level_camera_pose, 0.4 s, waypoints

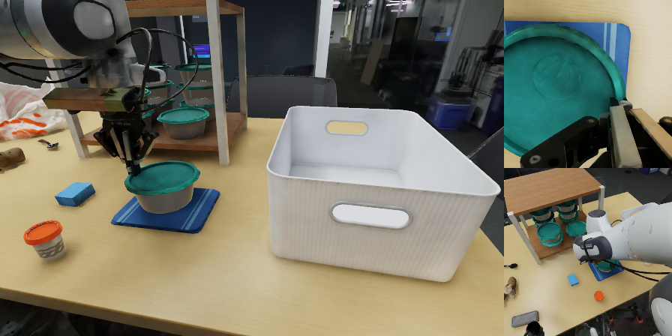R -253 255 502, -1 100 -3, -99 0 17, 6. Camera 338, -1 46 89, 100 2 0
R437564375499600497401500517006

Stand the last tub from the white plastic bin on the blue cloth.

R437564377500600500401500517030
